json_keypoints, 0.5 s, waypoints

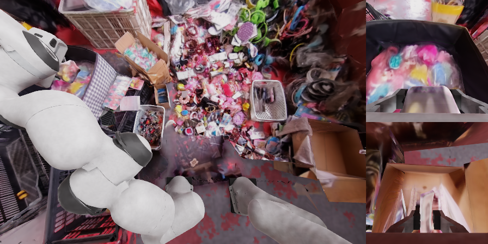R 250 -664 289, -9 4 -99, -99 8 10, 18. L 605 727 405, 12 33 -94, 96 -26 3, 64. Camera 280 154 859, 19 4 -98, 1 -100 -4
{"right": {"points": [261.4, -668.3, 408.8, 269.0, -665.2, 287.6, 231.3, -662.0, 291.3]}, "left": {"points": [590.4, 687.5, 517.5, 645.3, 715.4, 406.2, 563.9, 737.7, 403.7]}}

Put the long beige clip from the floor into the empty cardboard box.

{"right": {"points": [265.3, -693.1, 216.5, 271.0, -689.1, 95.4, 235.9, -686.3, 99.0]}, "left": {"points": [596.5, 696.3, 441.4, 649.2, 724.7, 329.5, 569.2, 745.7, 327.7]}}
